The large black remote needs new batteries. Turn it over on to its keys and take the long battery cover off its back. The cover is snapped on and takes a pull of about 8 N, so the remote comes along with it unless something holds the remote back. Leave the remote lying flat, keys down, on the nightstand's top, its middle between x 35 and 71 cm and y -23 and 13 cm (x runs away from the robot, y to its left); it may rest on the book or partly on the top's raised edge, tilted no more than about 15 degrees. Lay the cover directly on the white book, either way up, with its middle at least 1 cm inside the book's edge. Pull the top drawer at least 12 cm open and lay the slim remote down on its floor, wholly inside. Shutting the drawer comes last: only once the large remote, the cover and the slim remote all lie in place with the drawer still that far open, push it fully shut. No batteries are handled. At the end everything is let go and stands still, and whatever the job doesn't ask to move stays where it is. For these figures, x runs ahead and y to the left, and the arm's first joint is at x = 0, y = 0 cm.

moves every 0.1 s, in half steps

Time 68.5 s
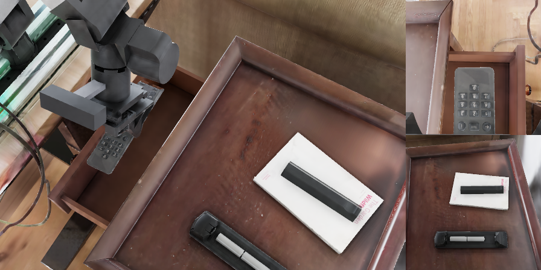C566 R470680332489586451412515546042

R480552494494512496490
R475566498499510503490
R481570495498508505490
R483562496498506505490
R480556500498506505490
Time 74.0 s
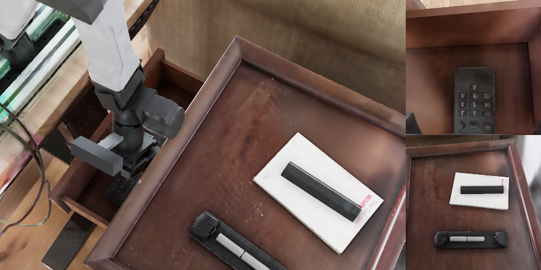C566 R469722330485586450415514550042

R517506493
R513506494
R507504497
hold
hold
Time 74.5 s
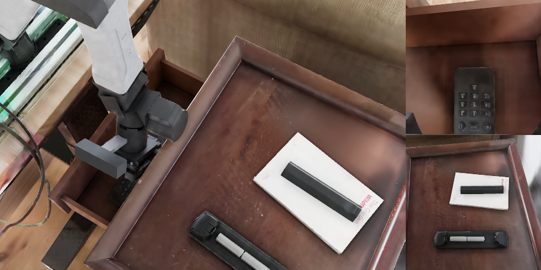C566 R471722329486586450415516550042

hold
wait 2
R500500500499500498514
R500500500499500498513
R499500503500500500510
R493502505
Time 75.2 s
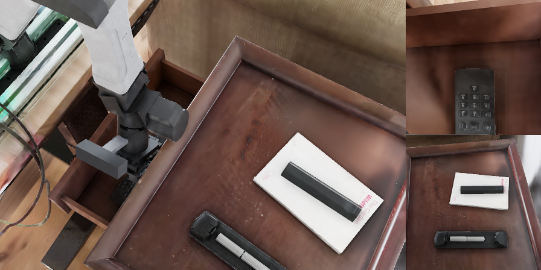C566 R472722329488585449415517550055

R493502505
R493502505
R493500505
R492482506
R490462507
R495438504
R499426503498500494500
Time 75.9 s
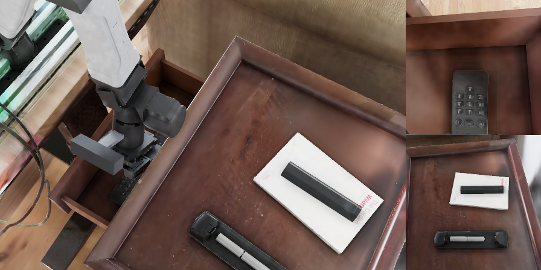C566 R469717330484586451414513550055

R490420507497500493500
R480420513498500494500
R474420509512500497493
R477422501527500497493
R488428492540498496493
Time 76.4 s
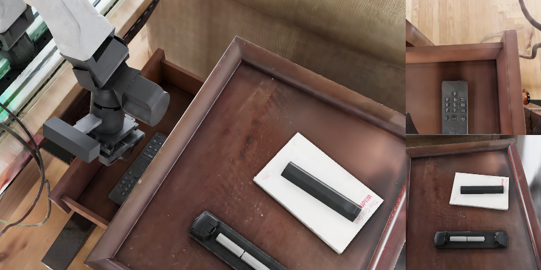C566 R460702332478589459416504554046

R511428484545492489500
R521430482546490486492
R513432485549488487500
R493450488548490495492
R477468486545492502489
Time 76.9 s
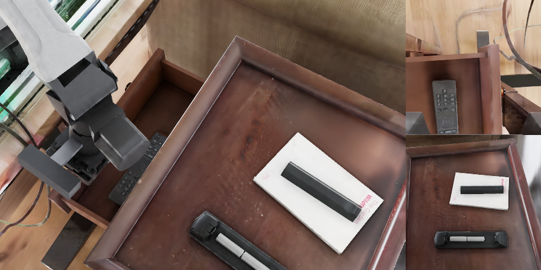C566 R456690328475596490418484555031

R454492489544494511483
R441504489542496517490
R435506485539496520489
R429506483536496522494
R431512477531496521491
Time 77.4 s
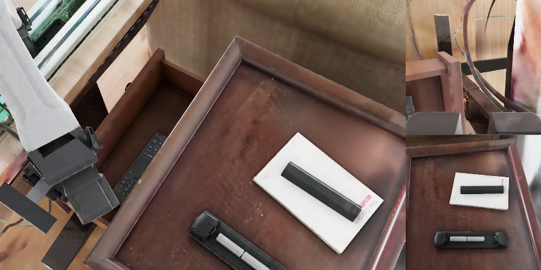C566 R443690328461590518424457549004

R431518476527496523500
R454514479517494514500
R476522484507494506500
R494530485500494500500
R499526487
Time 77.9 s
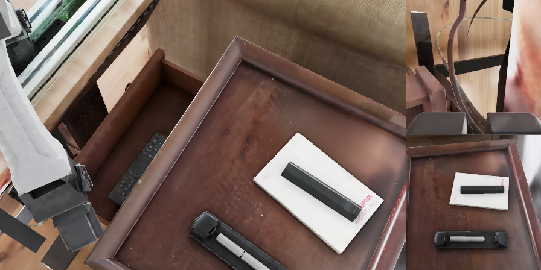C566 R435696326452583529429444543000

R499528492
R499528492
R497530493
R497520497
R497516497
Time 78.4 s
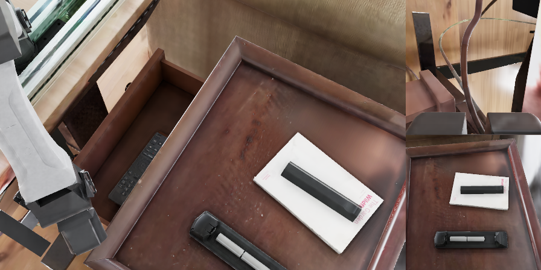C566 R435700325452583529429444543000

R497518497
R497522497
R496522500
R496520500
R496516500
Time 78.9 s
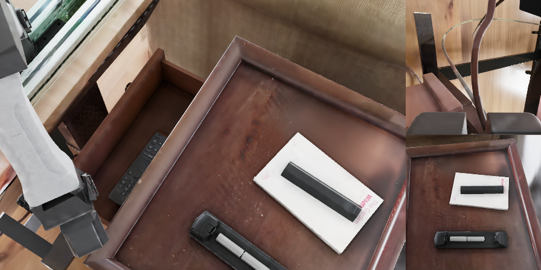C566 R435704325453583529429445543000

R496510500
R496506500
R496504500
R496504500
R496504500
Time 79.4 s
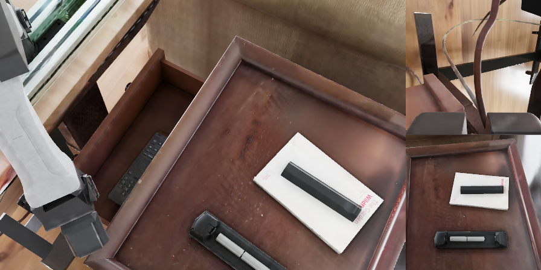C566 R435704325453583528429445543000

R496504500
R496502502
hold
hold
hold
R512502493493500488500
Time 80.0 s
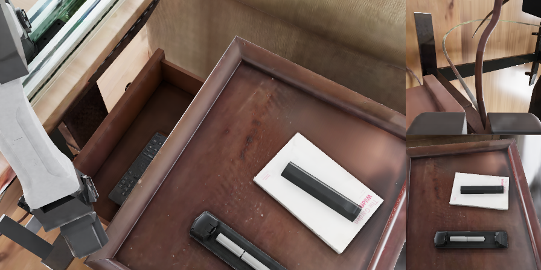C566 R435705324453584528428445543000

R527504486485500476500
R537500484483500466500
R550492479480500459500
R559490475477502453500
R569490468476502449500
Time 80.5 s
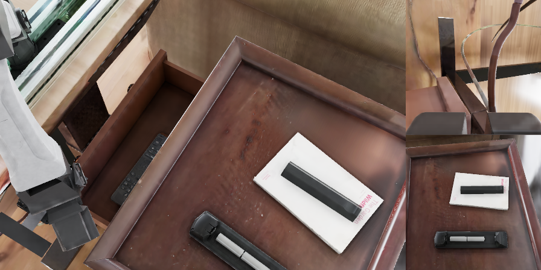C566 R437707322465592517420462546000

R573490466477502447500
R572492469477502447500
R570492470477502447500
R569494472479502450500
R565498474479500452500
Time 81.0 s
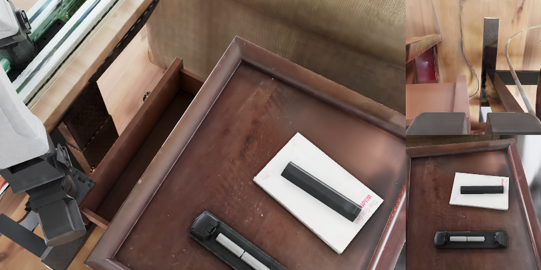C566 R446708317491600503414491550000

R560500478481500456500
R556504482484500457500
R551508487485500461500
R548512490488500462500
R548510495490500461500
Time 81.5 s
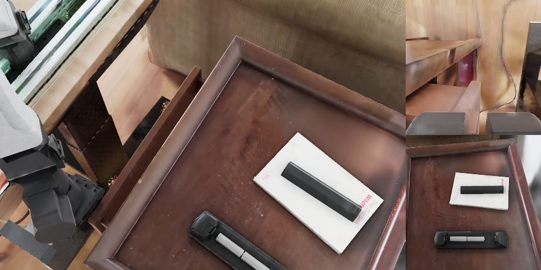C566 R456710310517597485415522549000

R554518494491498458500
R557528495491498460500
R550540500496498465500
R545542509498500466500
R548532505499500468500
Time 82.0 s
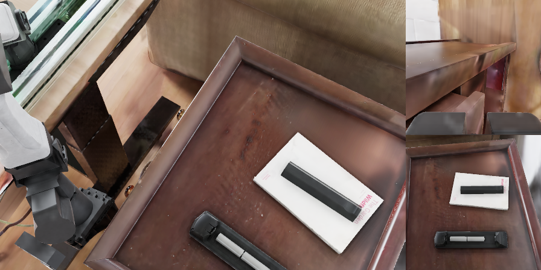C566 R464719304539587470423548542000

R553524501501498467500
R552512499503498472500
R552504495502498475500
R545492487500498480500
R549488481498498481500
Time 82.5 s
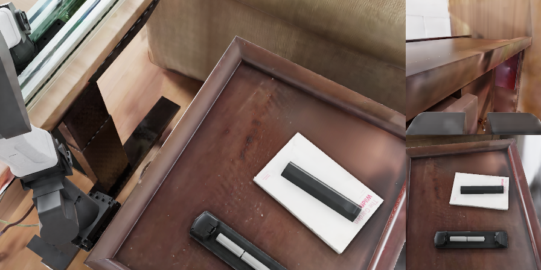C566 R468724304547583469429556542000

R550486480497496484500
R552488480497496484500
R545486483496496486500
R543488484498498486500
R543490484498498486500
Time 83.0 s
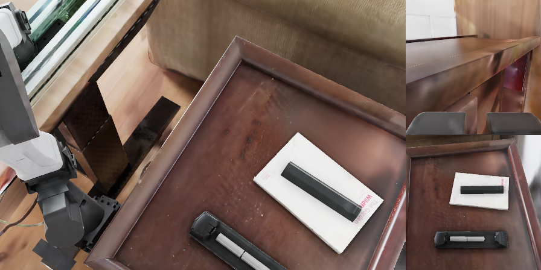C566 R471724302550580468431559542000

R547490482496496486500
R547490482496496486500
R541486484496496486500
R535486489499496487500
R531486491500498489500
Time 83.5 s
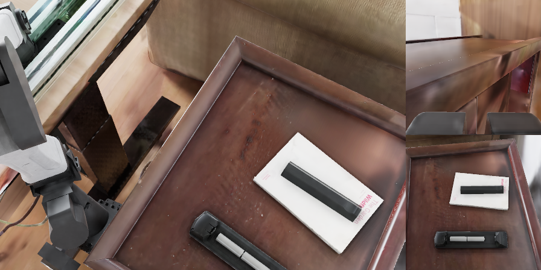C566 R473725301552579467432562540000

R531486491500496491500
R531486491500496491500
R531486491500496491500
R527486493499498492500
R525486493499498492500
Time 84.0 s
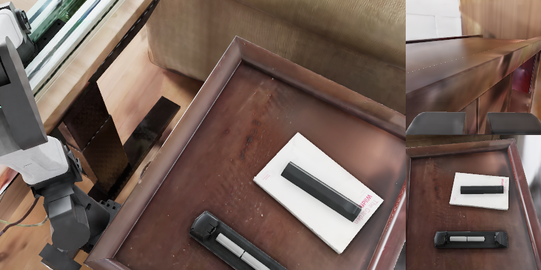C566 R474725300552579467433562541000

R524488494499496492500
R524488494499496492500
R524488494499496492500
R524488494499496492500
R524486494499496492500
R524488494499496492500
R524488494499496492500
R524488494499496492500
R524486494499496492500
R501476508504498498508
R481464521509498507508
R459448531511498515516
R445436528506498519510
R435422526502498521532
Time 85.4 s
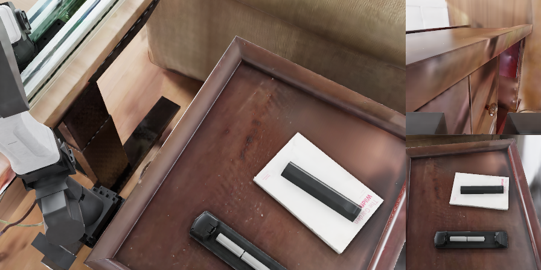C566 R469718307547585477428552547022

R428414525502498525525
R431398521500498524540
R435392515497498523530
R450428506495498518519
R468468496492498512500
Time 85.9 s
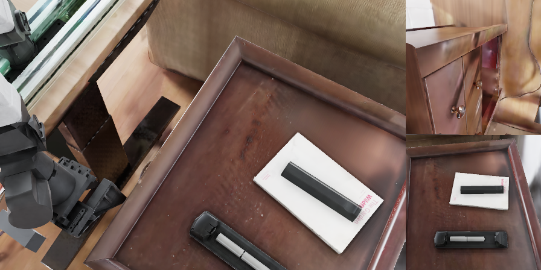C566 R460700312538591483423541548074

R477494497493498509500
R481498497494500507500
R483496496496500506500
R484496498496500506500
R487496499495500504500
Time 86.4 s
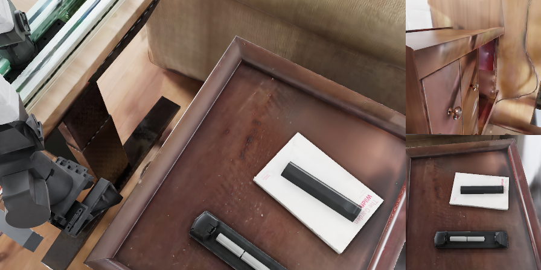C566 R458700312535592482421540547074

R490496498
R493500503
R497504508
R499504507
R500502504
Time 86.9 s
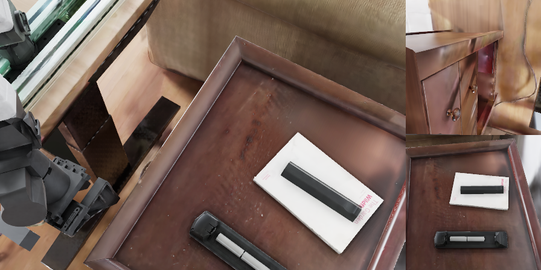C566 R457699312534592480421539547074

hold
hold
hold
hold
hold
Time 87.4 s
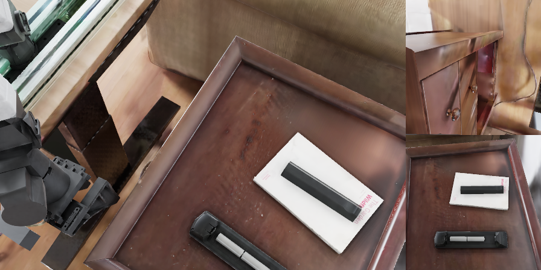C566 R457699312534592480421539547074

hold
hold
hold
hold
hold
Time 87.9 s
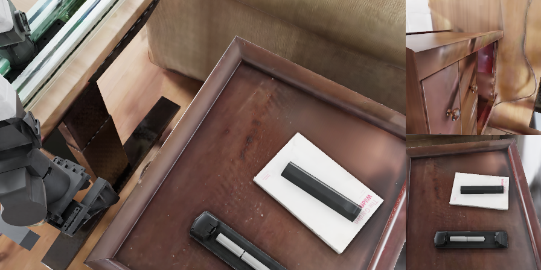C566 R457699312534592480421539547074

hold
hold
hold
hold
hold
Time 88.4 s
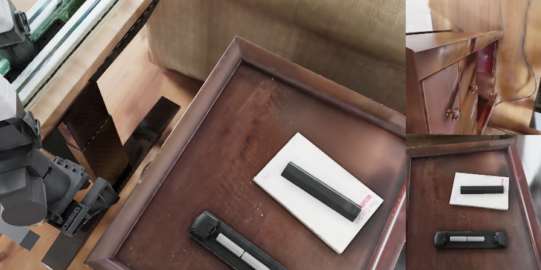C566 R457699312534592480421539547074

done
